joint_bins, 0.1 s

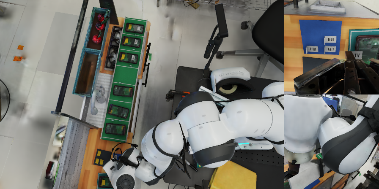R joints 16 56 11 -101 -51 162 64, 563 333 67, 20 2 -98, -11 99 0, 1. Camera 455 201 1291, 5 -24 -97, -98 -19 0

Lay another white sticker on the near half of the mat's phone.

130 132 128 133 129 127 127 0
